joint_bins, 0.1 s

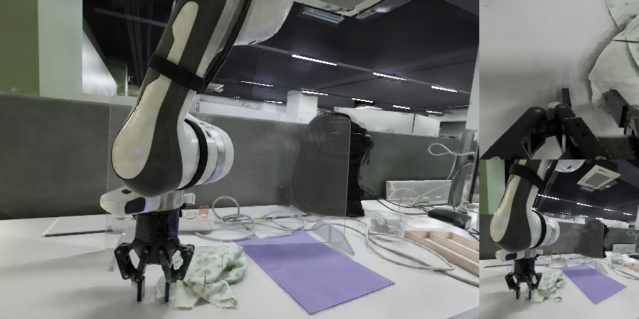R joints 24 37 5 -124 -8 161 -127, 472 276 12, 0 0 -100, -31 -95 0, 45. Camera 37 311 311, 91 -40 -9, -39 -92 7

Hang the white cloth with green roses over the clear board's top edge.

128 128 128 128 128 128 128 117
